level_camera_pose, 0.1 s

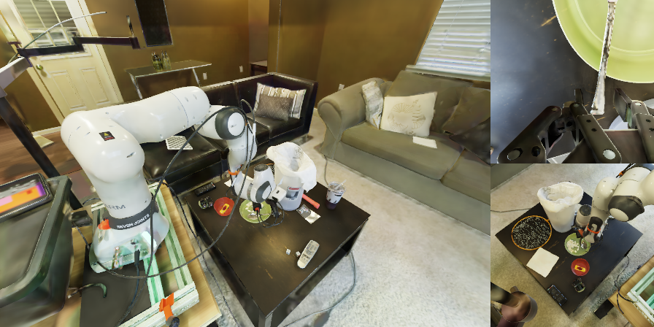R 151 879 726, 27 96 1, -9 2 100, 37. Camera 907, -2 59 81, 100 3 0
R538720431527596501491502600037

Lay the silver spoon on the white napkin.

R537720432526597502492500600000
